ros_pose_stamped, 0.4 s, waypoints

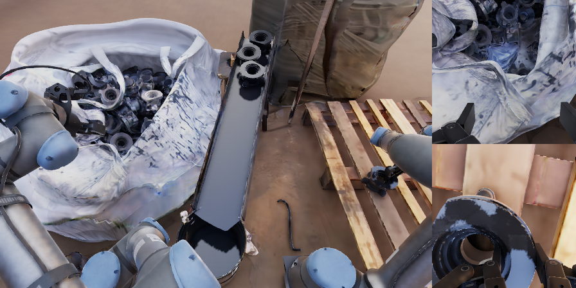R 412 -840 211, -1 0 -100, 17 -99 0, 36. L 372 406 608, 48 2 -88, 1 -100 -2, 88. Camera -123 -14 1148, 63 0 -78, -2 -100 -2
right_pose: {position: {x: 0.4121, y: -0.8399, z: 0.2106}, orientation: {x: -0.996, y: -0.086, z: 0.006, w: 0.002}}
right_gripper: {position: 0.0357}
left_pose: {position: {x: 0.3720, y: 0.4063, z: 0.6079}, orientation: {x: -0.969, y: -0.002, z: -0.248, w: 0.011}}
left_gripper: {position: 0.0876}

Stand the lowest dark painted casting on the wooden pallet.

right_pose: {position: {x: 0.4127, y: -0.8425, z: 0.2062}, orientation: {x: -0.996, y: -0.086, z: 0.009, w: 0.018}}
right_gripper: {position: 0.0003}
